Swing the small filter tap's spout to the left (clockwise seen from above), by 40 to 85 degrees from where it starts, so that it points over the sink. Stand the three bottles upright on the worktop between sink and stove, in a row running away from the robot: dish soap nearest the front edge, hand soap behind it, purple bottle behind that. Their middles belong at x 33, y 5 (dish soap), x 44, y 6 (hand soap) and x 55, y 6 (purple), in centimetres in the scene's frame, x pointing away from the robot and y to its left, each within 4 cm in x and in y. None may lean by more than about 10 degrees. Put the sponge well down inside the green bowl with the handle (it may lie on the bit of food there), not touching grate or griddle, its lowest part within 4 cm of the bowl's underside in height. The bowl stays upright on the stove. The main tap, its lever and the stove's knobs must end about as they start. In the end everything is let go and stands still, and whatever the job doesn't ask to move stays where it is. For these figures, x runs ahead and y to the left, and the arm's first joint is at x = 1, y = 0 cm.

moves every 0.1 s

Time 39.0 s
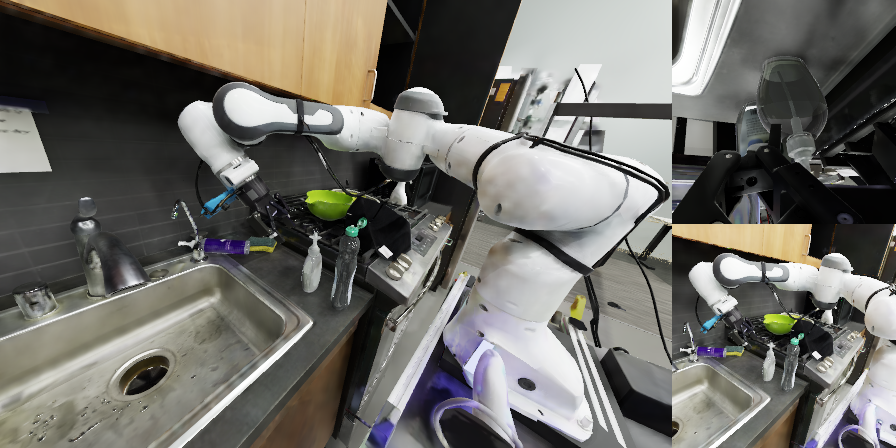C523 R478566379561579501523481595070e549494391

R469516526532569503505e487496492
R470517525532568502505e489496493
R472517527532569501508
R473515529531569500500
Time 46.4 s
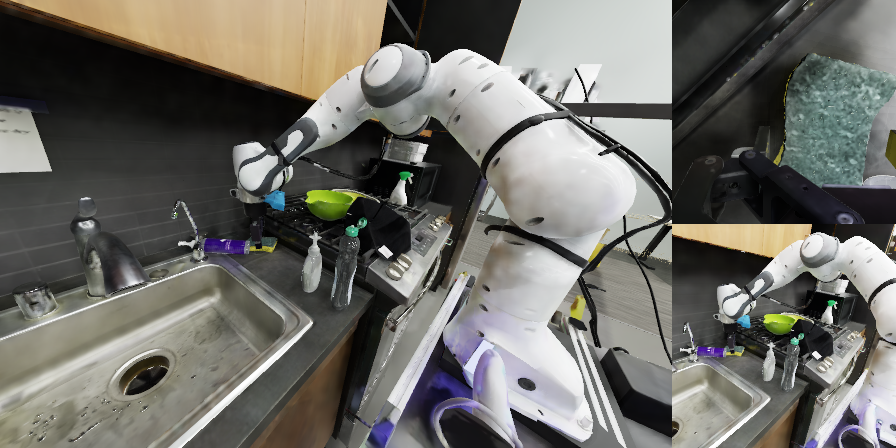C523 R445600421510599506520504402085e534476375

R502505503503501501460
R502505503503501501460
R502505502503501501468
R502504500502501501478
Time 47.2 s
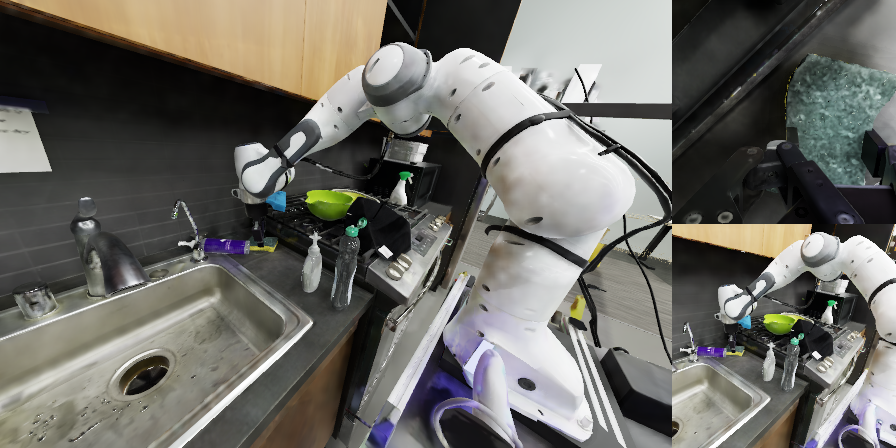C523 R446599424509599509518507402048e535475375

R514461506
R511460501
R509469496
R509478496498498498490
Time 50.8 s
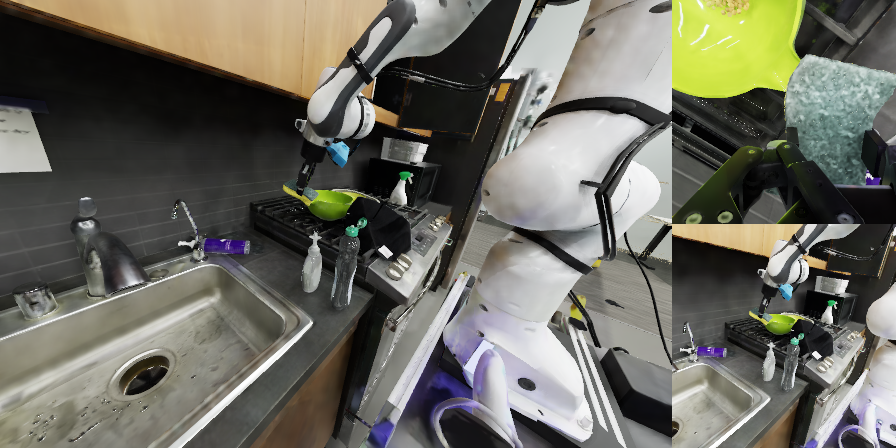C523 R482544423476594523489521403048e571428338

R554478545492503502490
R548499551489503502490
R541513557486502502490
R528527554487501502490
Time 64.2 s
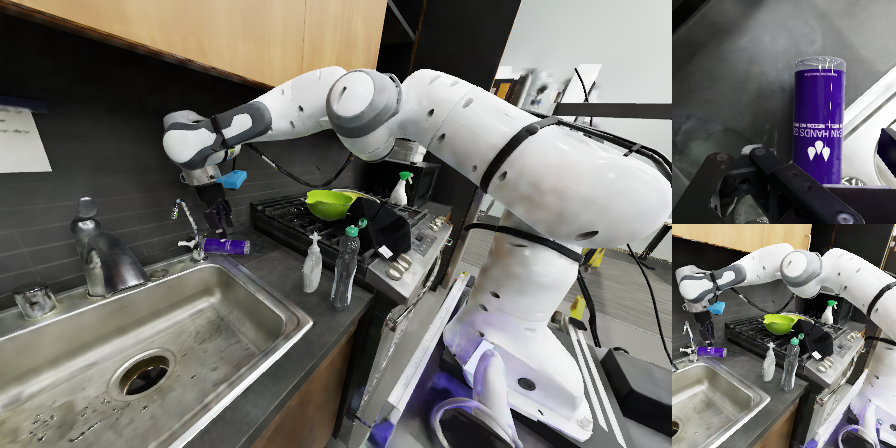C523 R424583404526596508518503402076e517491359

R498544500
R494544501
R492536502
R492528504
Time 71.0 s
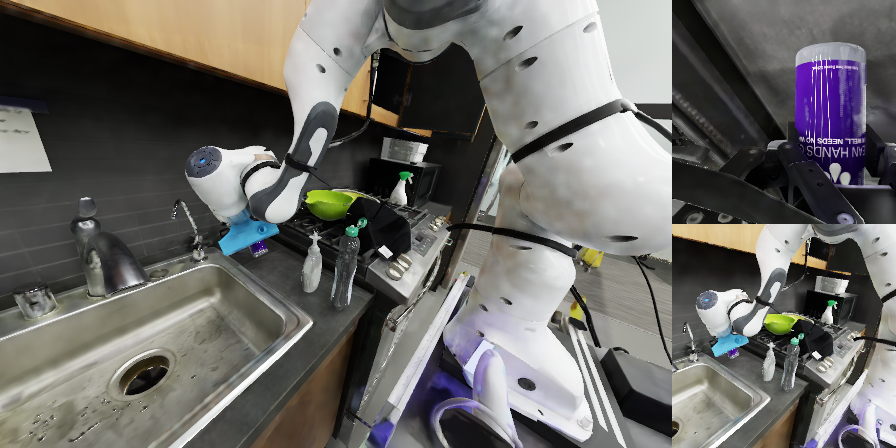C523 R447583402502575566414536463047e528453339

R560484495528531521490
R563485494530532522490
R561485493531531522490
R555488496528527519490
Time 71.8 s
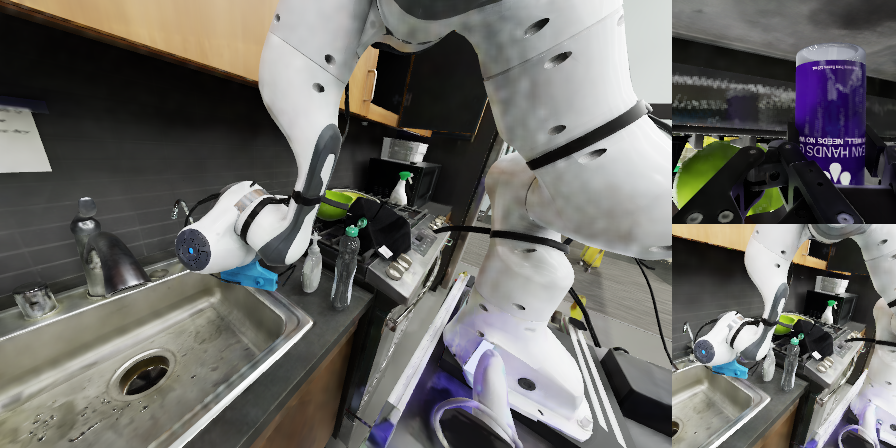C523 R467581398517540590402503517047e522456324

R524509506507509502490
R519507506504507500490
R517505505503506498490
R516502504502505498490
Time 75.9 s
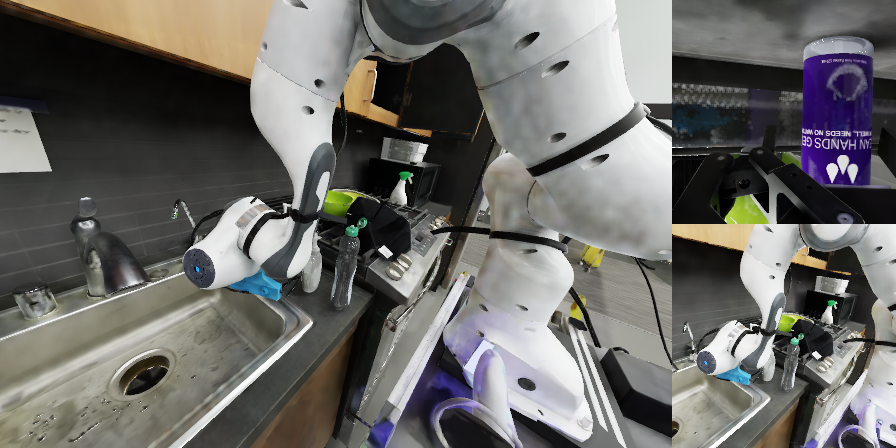C523 R473586399523536591403500525077e519461321

R493485476
R490476465
R489458458499500500511
R491444454499500500511
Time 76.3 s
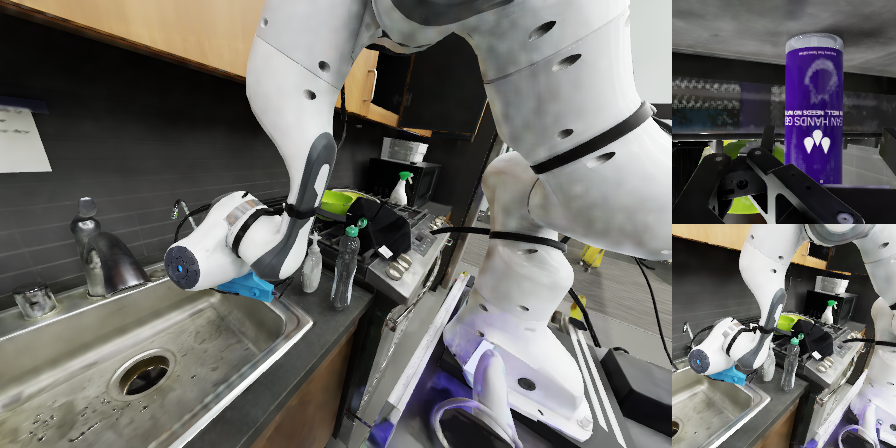C523 R469583393520537591403499522078e521459319

R498438460500502499510
R506438466501504498500
R512451476502505497500
R514464482502505497500
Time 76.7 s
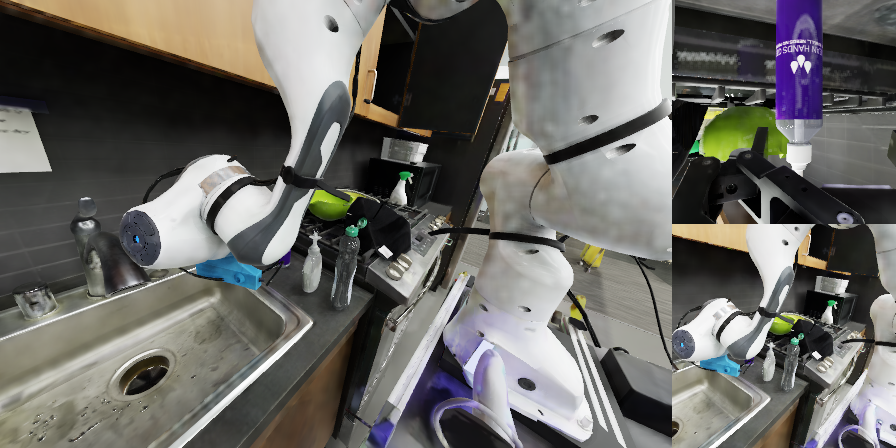C523 R464565383520537591402498522088e529449316

R515479488502504497500
R514489491501504497500
R513494493501504497500
R512496493501504498500
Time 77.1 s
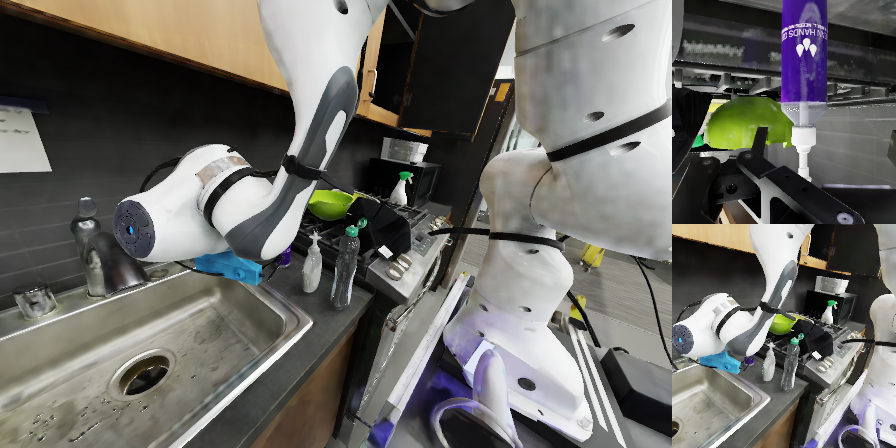C523 R465562382520536591403499522088e531447316

R511495493501504498500
R510495493501503498500
R508496493501502498500
R505497495
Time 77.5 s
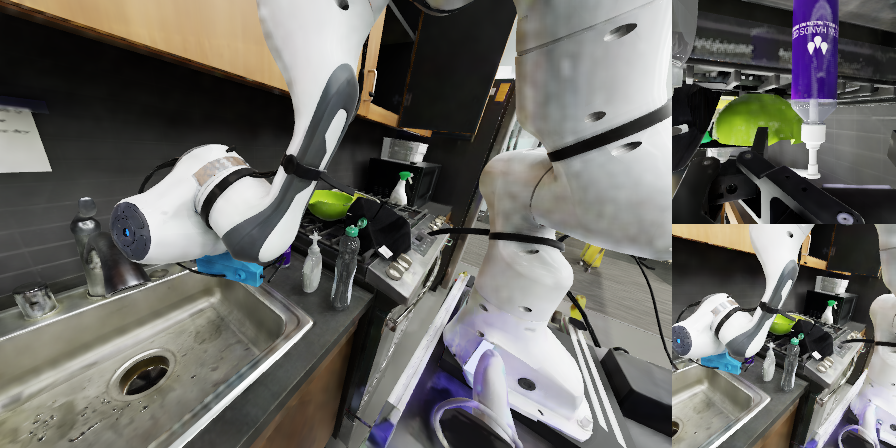C523 R467561381523535591403500525088e531447315

R503498497
hold
hold
hold
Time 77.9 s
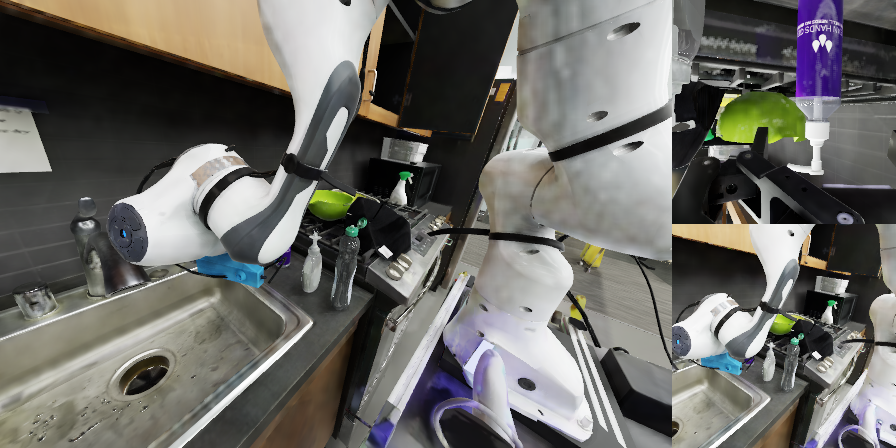C523 R468560380523535591403500525088e531447315

hold
hold
hold
hold
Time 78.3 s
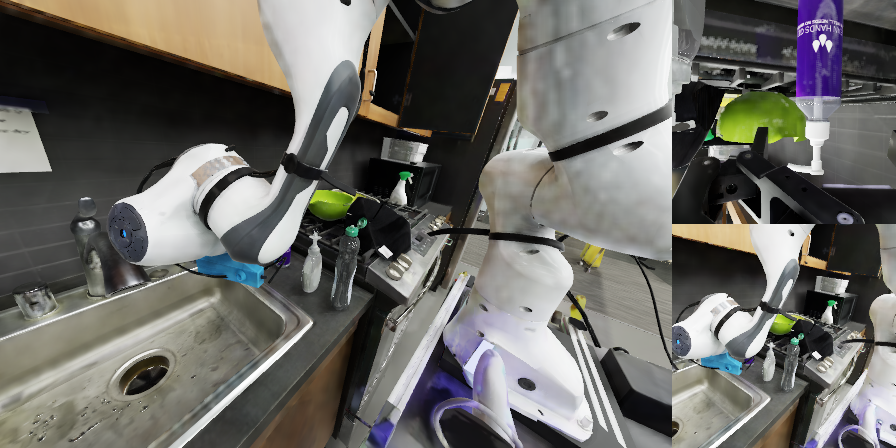C523 R468560380523535591403500525088e531447315

hold
hold
hold
hold
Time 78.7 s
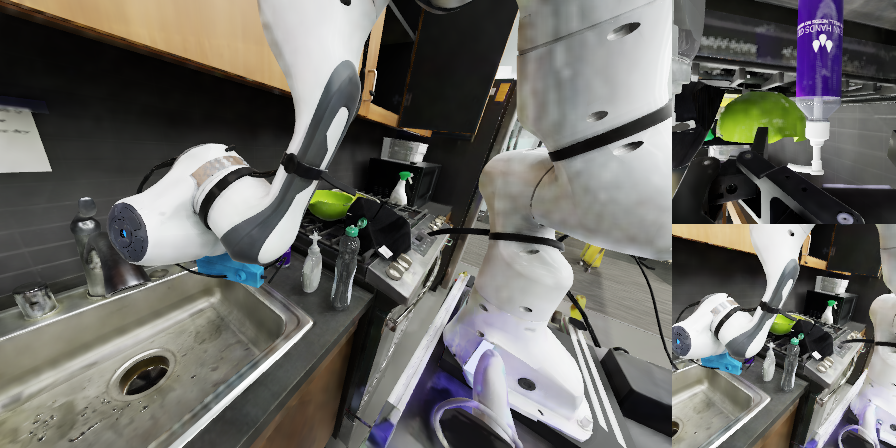C523 R468560380524535591403500525088e531447315

hold
hold
hold
hold
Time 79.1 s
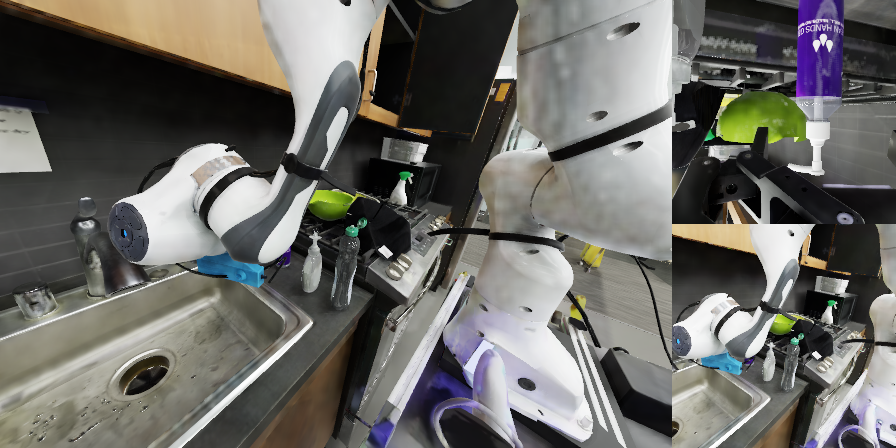C523 R468560381524535591403500525088e531447315

done
